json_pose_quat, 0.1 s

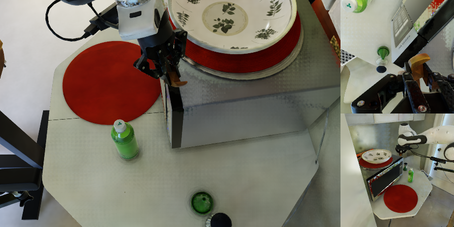R 797 -174 364, 27 -22 -94, 75 66 6, 24. Camera 778 -551 917, 2 45 -89, 100 -5 0
{"arm": {"position": [0.797, -0.174, 0.364], "rotation": [0.170, 0.412, 0.894, -0.044], "gripper": 0.024}}

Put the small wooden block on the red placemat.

{"arm": {"position": [0.795, -0.173, 0.363], "rotation": [0.169, 0.412, 0.894, -0.043], "gripper": 0.000}}
